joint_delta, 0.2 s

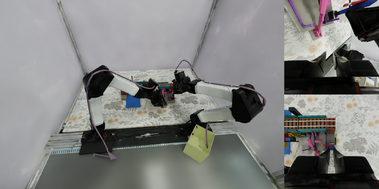R joints 26 56 31 -16 21 17, 268 -226 114, 79 -1 -61, -1 -100 1, 9. L joints -63 101 55 6 6 -61, 168 -126 88, 26 -73 -63, -20 -68 71, 28. Camera -381 67 707, 73 -6 -69, -8 -100 0

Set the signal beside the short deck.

R499499494509498497491 L500500500500500500501
